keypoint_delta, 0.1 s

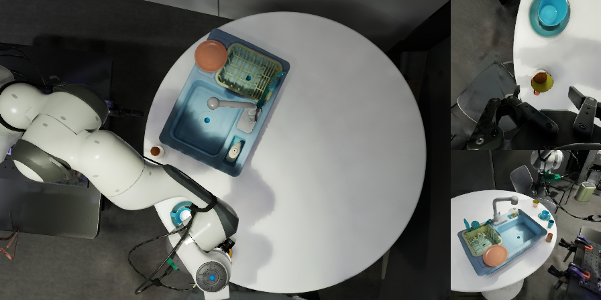R -25 1401 -205, 1 100 0, 64 -1 77, 84. Camera 1516, 0 100 7, 100 0 0

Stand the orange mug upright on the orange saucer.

R512519493493499503500501498
